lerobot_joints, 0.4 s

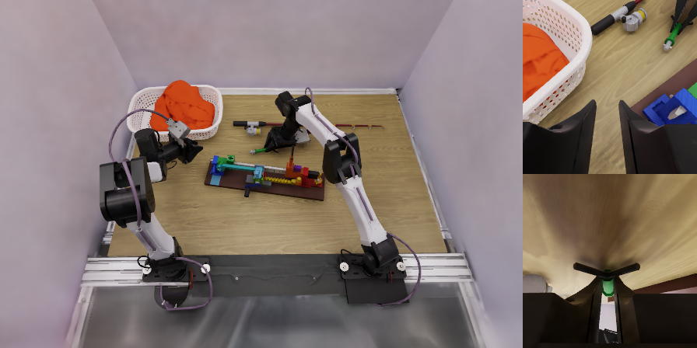R joints 25 157 144 -72 -18 102, 453 7 11, -6 33 -94, -97 -24 -2, 11. L joints 13 100 41 35 55 21, 414 264 94, 68 -69 -24, -71 -70 -1, 26. Camera -183 49 938, 49 -1 -87, -1 -100 1
{"right_j1.pos": 25.5, "right_j2.pos": 156.5, "right_j3.pos": 144.5, "right_j4.pos": -72.5, "right_j5.pos": -18.2, "right_j6.pos": 102.4, "right_grip.pos": 13, "left_j1.pos": 12.7, "left_j2.pos": 100.2, "left_j3.pos": 41.1, "left_j4.pos": 34.7, "left_j5.pos": 55.4, "left_j6.pos": 21.0, "left_grip.pos": 31}

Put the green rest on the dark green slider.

{"right_j1.pos": 25.5, "right_j2.pos": 156.6, "right_j3.pos": 145.1, "right_j4.pos": -73.1, "right_j5.pos": -18.1, "right_j6.pos": 102.4, "right_grip.pos": 0, "left_j1.pos": 12.7, "left_j2.pos": 100.2, "left_j3.pos": 41.1, "left_j4.pos": 34.7, "left_j5.pos": 55.4, "left_j6.pos": 21.0, "left_grip.pos": 32}
